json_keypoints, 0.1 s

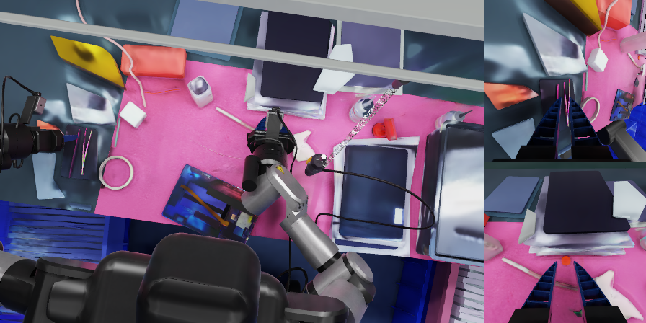R 461 -108 44, 73 2 -69, 3 -100 0, 33. L 334 422 56, 28 -47 -83, 4 -86 50, 15. Camera 152 -68 1417, 14 2 -99, 15 -99 0
{"right": {"points": [373.6, -111.1, 126.3, 459.9, -82.0, 43.8, 461.5, -134.6, 43.8]}, "left": {"points": [299.8, 478.4, 156.1, 334.4, 406.5, 64.8, 333.0, 436.7, 47.2]}}

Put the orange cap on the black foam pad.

{"right": {"points": [373.7, -111.0, 126.4, 460.0, -81.8, 43.9, 461.6, -134.8, 43.9]}, "left": {"points": [299.5, 479.8, 163.2, 334.3, 407.8, 72.0, 332.8, 438.7, 54.0]}}
